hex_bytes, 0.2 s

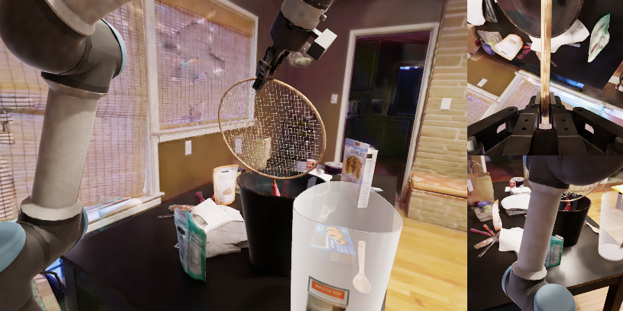R 62 -31 634, -35 72 59, -47 41 -78, 8. Camera 523, 1 22 98, 100 -3 0

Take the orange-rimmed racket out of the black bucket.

52179C77E8468DF829FFC
